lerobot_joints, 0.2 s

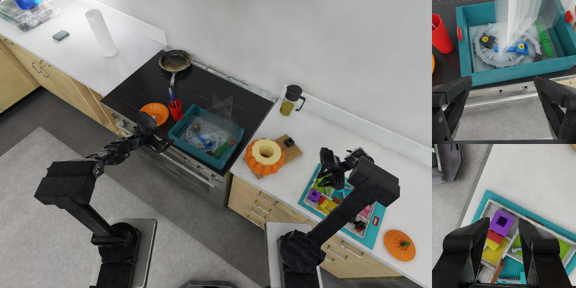R joints -39 25 19 18 63 -131, 293 -455 153, -5 38 -92, 99 -13 -11, 34. L joints 2 6 40 -92 34 123, 427 208 250, 61 -51 -60, -64 -77 0, 78. Camera -99 -23 1082, 51 2 -86, 5 -100 1
{"right_j1.pos": -38.9, "right_j2.pos": 24.7, "right_j3.pos": 18.9, "right_j4.pos": 18.2, "right_j5.pos": 63.3, "right_j6.pos": -130.7, "right_grip.pos": 44, "left_j1.pos": 2.4, "left_j2.pos": 6.5, "left_j3.pos": 40.0, "left_j4.pos": -92.5, "left_j5.pos": 33.8, "left_j6.pos": 123.4, "left_grip.pos": 100}

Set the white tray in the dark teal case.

{"right_j1.pos": -47.9, "right_j2.pos": 28.1, "right_j3.pos": 16.2, "right_j4.pos": 21.3, "right_j5.pos": 64.1, "right_j6.pos": -133.6, "right_grip.pos": 46, "left_j1.pos": 2.4, "left_j2.pos": 6.5, "left_j3.pos": 40.0, "left_j4.pos": -92.5, "left_j5.pos": 33.8, "left_j6.pos": 123.4, "left_grip.pos": 100}
